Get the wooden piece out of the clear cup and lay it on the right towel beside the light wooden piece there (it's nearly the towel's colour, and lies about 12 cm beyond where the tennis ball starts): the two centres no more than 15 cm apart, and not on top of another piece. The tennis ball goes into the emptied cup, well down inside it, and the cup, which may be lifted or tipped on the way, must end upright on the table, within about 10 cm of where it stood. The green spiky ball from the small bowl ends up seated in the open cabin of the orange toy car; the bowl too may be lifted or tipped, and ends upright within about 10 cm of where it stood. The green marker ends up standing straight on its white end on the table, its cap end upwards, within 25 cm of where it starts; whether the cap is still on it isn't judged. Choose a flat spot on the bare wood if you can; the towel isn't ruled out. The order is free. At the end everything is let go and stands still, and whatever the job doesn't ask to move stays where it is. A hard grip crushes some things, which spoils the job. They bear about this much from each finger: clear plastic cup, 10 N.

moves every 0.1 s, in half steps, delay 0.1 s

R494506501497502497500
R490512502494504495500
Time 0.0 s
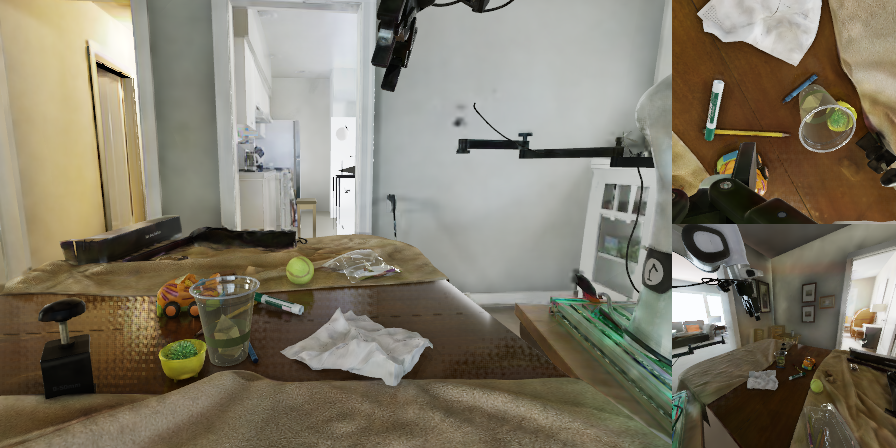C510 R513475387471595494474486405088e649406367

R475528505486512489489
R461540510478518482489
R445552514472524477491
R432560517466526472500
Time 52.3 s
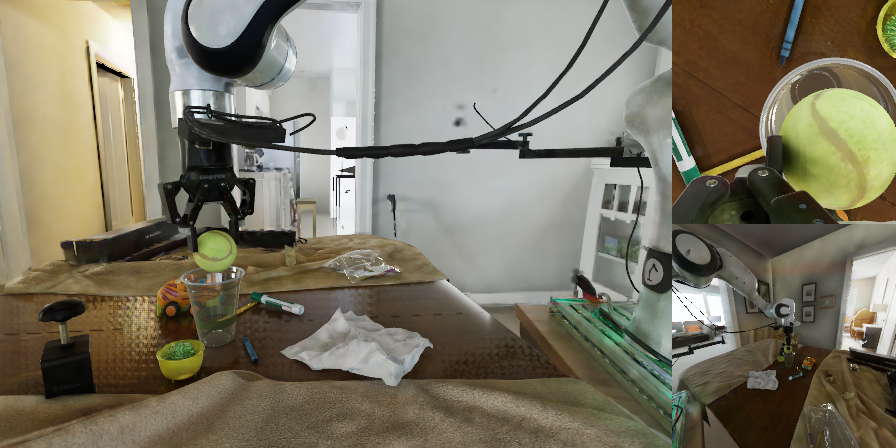C510 R451534393502600500424502435062e560425374

R485550503
R482544501
R480538502
R479534501
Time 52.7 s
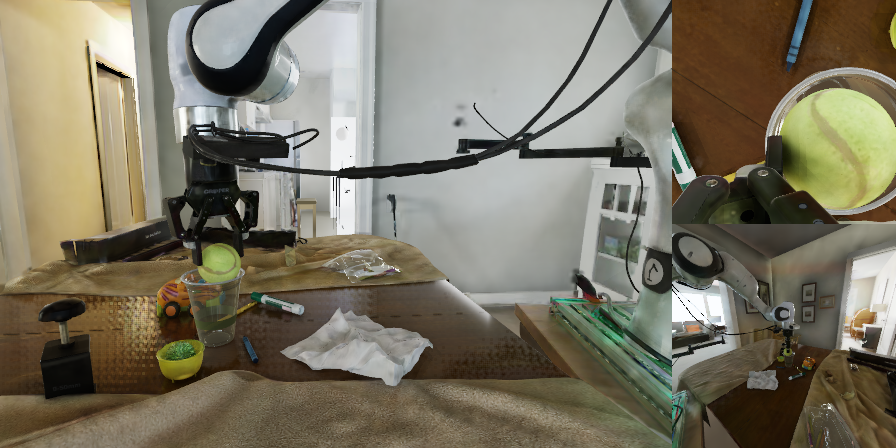C510 R452540393503600501424503435062e559427374

R479534501
R479532501
R480530499
R482528501
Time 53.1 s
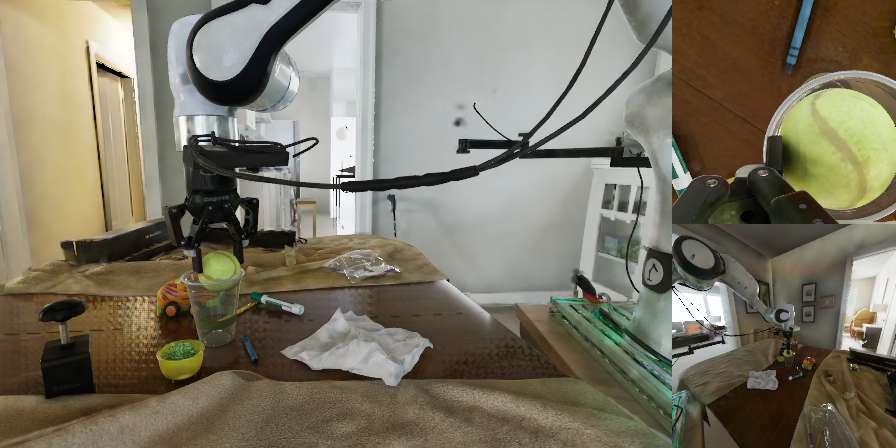C510 R452542393503600501424503435062e558428374

R482524501
R482520501
R479516501
R479514501498498506490
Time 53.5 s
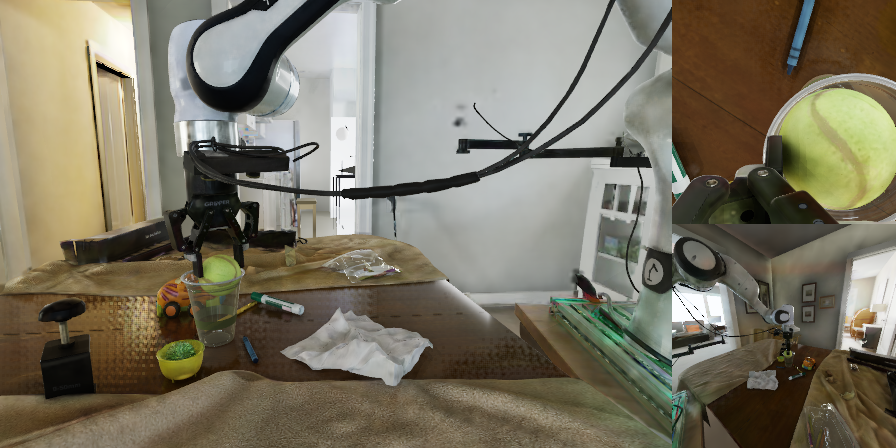C510 R452544393502600501424503435062e557428374

R482514501
R487510500
R490504500
R493500499
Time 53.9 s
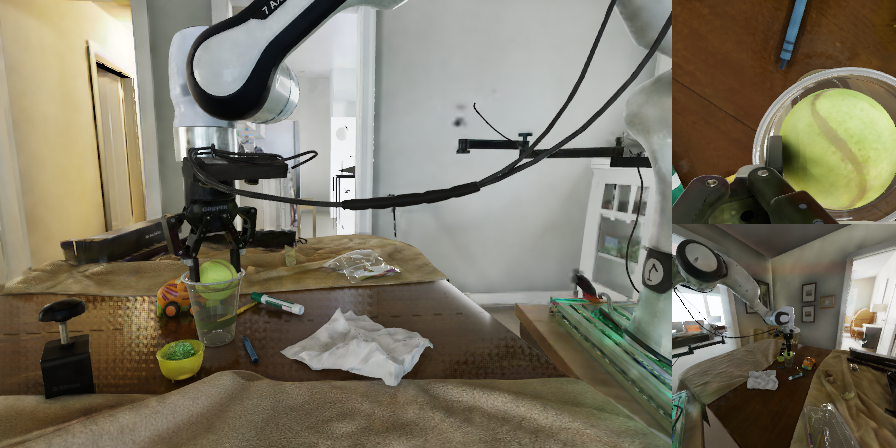C510 R450546393501600501425501434062e557429374

R493496499
R494496498
hold
hold
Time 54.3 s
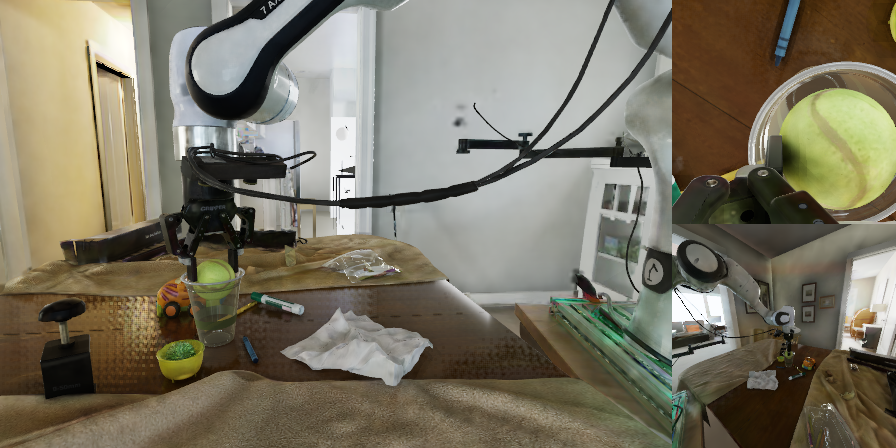C510 R449545393500600500425500434062e556429374

hold
hold
hold
hold
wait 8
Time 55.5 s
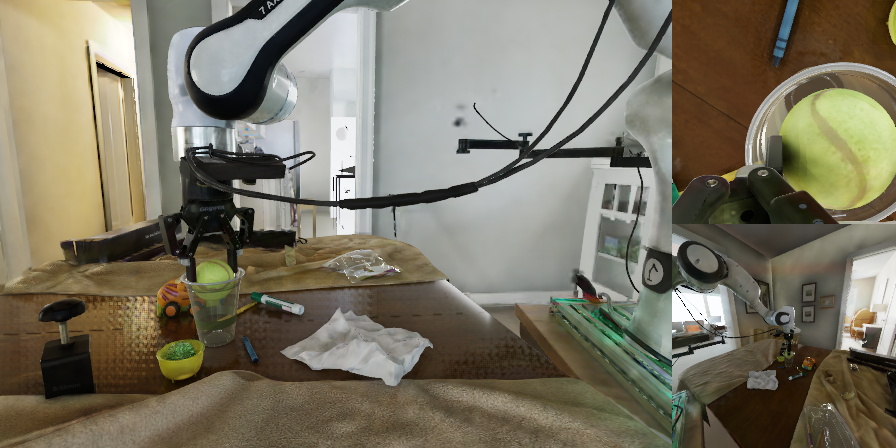C510 R449546393500600500425500434062e556430374

R502500501500502500514
hold
hold
R502500501500502500495
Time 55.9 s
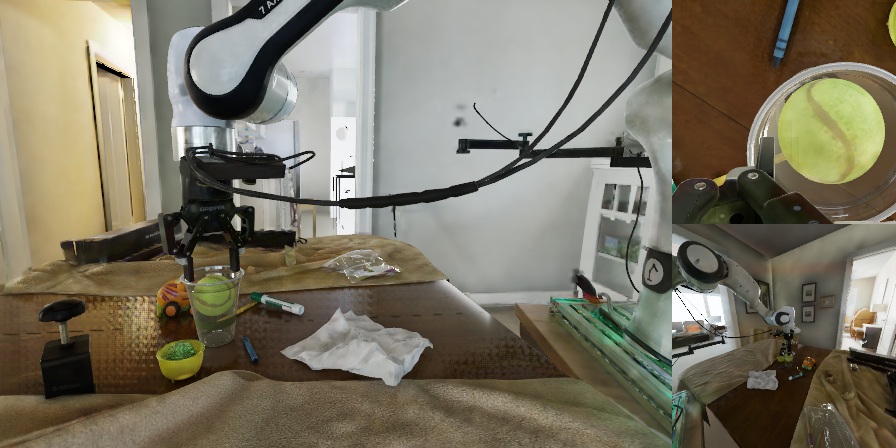C510 R449546393500600500425500434070e556430374

R504502501501500498488
R503502500501500498491
R504504498
R501504498
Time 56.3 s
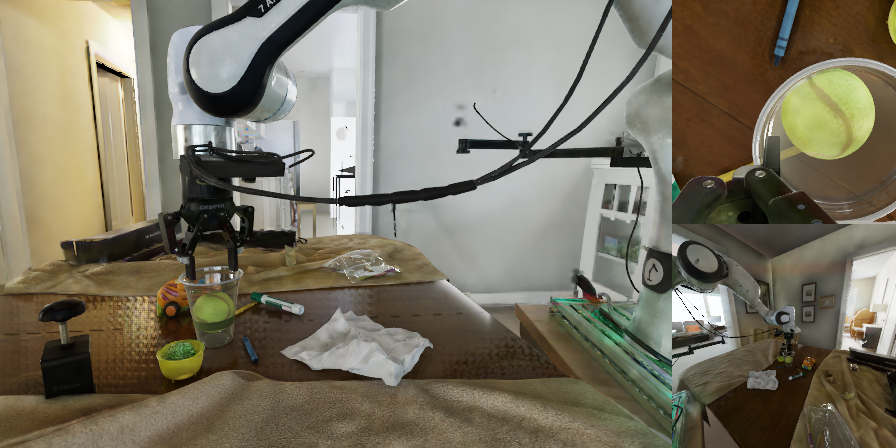C510 R449545393500600500425500434064e556430374

hold
hold
hold
hold
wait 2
